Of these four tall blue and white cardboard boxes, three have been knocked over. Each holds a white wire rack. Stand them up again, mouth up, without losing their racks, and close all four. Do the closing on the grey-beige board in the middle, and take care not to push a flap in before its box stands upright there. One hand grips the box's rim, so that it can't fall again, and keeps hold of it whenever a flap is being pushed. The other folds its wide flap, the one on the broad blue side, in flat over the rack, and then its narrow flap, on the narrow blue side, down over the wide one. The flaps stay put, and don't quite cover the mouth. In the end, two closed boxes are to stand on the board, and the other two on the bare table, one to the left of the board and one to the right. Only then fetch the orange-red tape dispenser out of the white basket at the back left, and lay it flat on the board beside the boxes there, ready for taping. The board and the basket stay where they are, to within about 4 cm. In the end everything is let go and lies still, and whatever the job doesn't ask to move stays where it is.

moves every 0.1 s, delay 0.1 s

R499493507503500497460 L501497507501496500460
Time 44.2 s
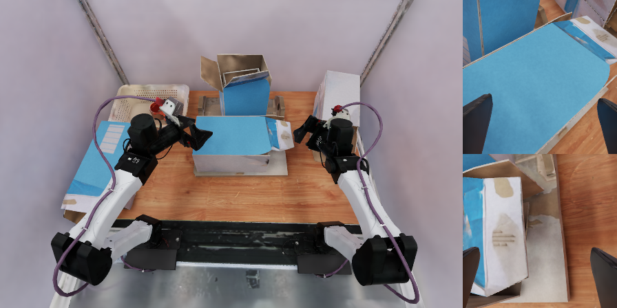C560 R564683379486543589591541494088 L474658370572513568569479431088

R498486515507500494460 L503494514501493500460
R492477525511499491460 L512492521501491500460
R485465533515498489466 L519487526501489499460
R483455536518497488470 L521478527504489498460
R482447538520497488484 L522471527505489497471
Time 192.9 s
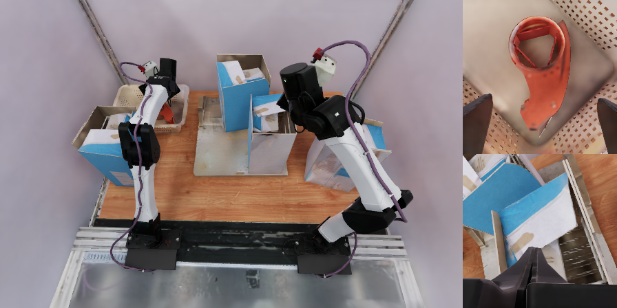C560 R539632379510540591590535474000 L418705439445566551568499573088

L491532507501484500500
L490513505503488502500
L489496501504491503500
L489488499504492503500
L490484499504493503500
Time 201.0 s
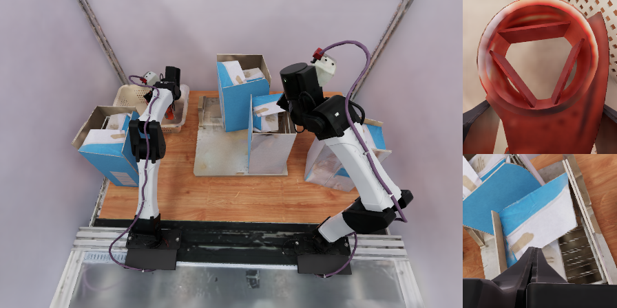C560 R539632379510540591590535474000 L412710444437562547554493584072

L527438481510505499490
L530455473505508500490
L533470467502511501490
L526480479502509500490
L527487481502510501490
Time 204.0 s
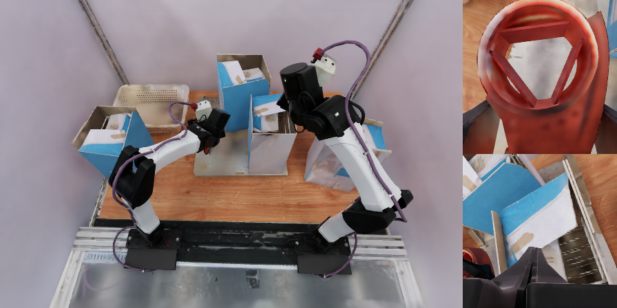C560 R539632379510540591590535474000 L471703397478560577595495530072

L517530496494509500490
L516531495493509501490
L516529495493509501490
L515524495494508500490
L512524494494507500490
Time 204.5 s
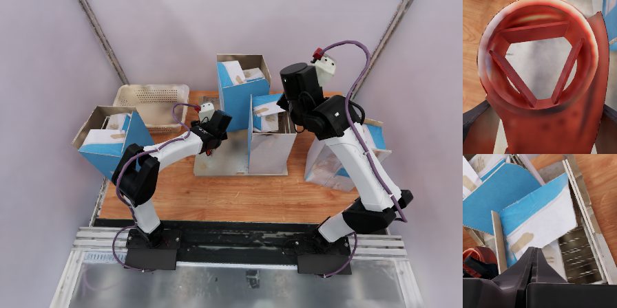C560 R539632379510540591590535474000 L473708397481561577596496527072

L510524492494507501490
L508526491493507502490
L508525491494507502490
L509522493494506501490
L510520494495506501490
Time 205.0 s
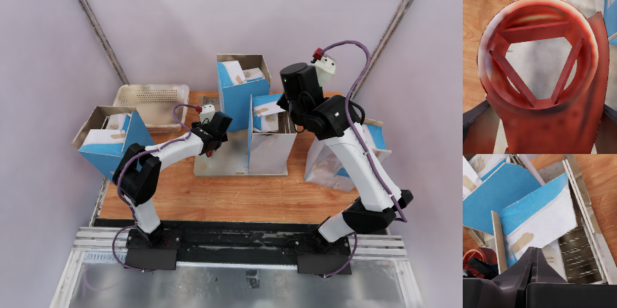C560 R539632379510540591590535474000 L473710396481562576597498525072

L510518494495506500490
L510518494495506500490
L510518495495505500490
L509516495495505500490
L506512496497503500490
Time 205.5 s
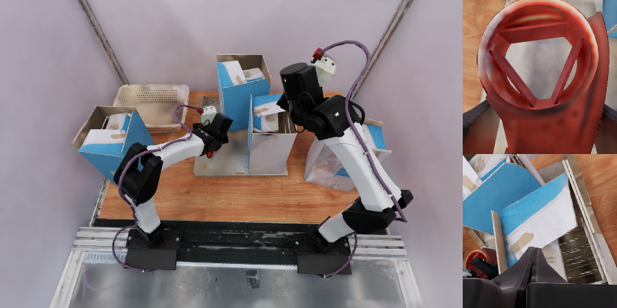C560 R539632379510540591590536474000 L475713395484564575598500522072

L502505498
hold
L500497501
L500497501
L499497501
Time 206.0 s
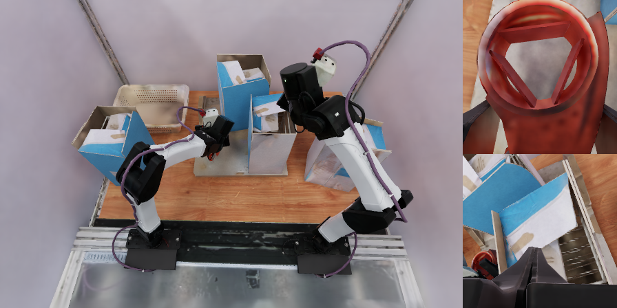C560 R539632379510540591590536474000 L476715394485565574598500520072

L499497501
L499497501
L499497501
L499497501
L499497501
L499498500
L499497500
L499498500
L499498500
L499498500
L499498500
L499498500
L500501501
L501503502501500499490
L502506503
L502509504
L501510502501501499490
L500514501
L500517500
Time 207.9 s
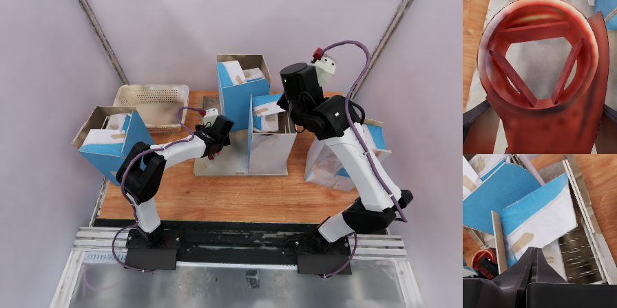C560 R539632379510540591590536474000 L476715395486564576598497520072

L500517501
L501517502
L500520501
L499522500497501501490
L499524499497501502490
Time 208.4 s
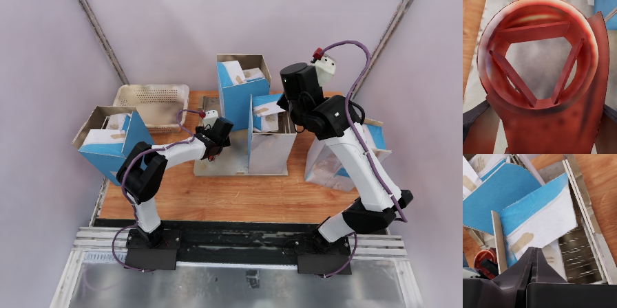C560 R539632379510540591590536474000 L477717396487563577598496520072

L499524500497501502490
L499524500497501501490
L499523500497501501490
L498522499497501501490
L498522499497501502490
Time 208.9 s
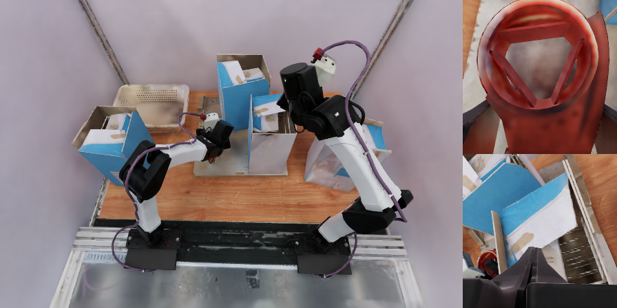C560 R539632379510540591590536474000 L477721395487563576598496520072

L498523498497501502490
L497524497496501502490
L496524497496501502490
L497523497496501502490
L497520498496501502490
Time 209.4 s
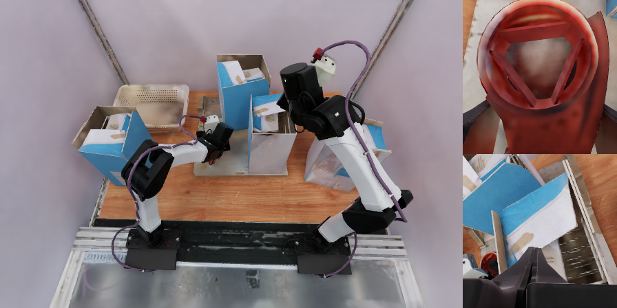C560 R539632379510540591590536474000 L476724395487564576598497520072

L498518498497501502490
L498515498497501502490
L498515498497501501490
L497515498497501502490
L497514498497501502490
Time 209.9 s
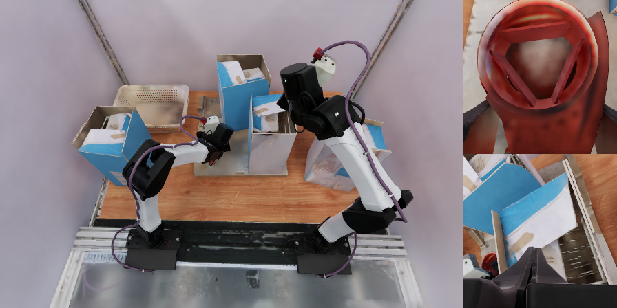C560 R539632379510540591590536474000 L476726395486564576598498520072

L498513498497501501490
L498512497497501501490
L500500500500500500490
L500500500
hold
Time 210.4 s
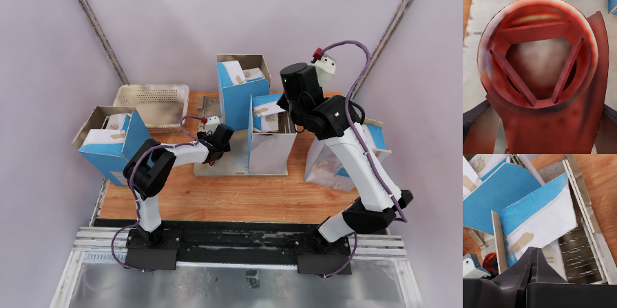C560 R539632379510540591590536474000 L476726395487564576598498519072

hold
L499500501500500500517
L499499502501500500517
L499499502500500501516
L498500499
L496498494498500502500
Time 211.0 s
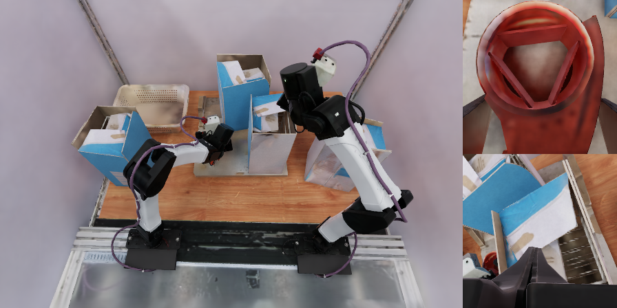C560 R539632379510540591590536474000 L477726396487563577598497519088

L495494490497499503500
L495483484497499503500
L494470478496499503500
L493458472
L493448469501498499500
L488452465502498499500
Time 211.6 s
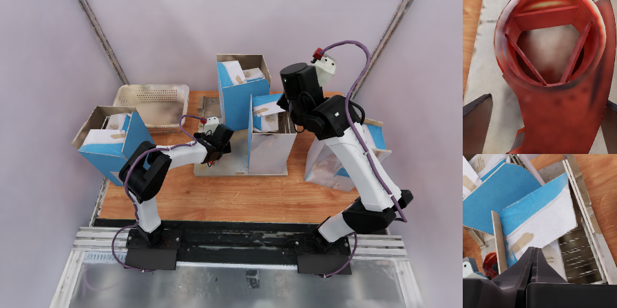C560 R539632379510540591590536474000 L475722391486566574598501518088

L481464462501497500500
L478480465499497501500
L479490467498497503500
L483492471498497502500
L486491472499498502500
